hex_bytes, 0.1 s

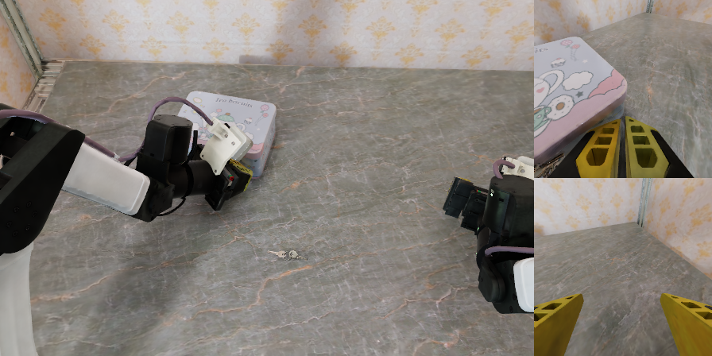R 356 623 449, 38 41 83, 91 1 -42, 93. L -51 663 534, 70 51 50, 59 -1 -81, 3. Camera 697, -1 78 62, 100 2 0

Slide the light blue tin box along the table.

800800800800800800000800800800800800800F98
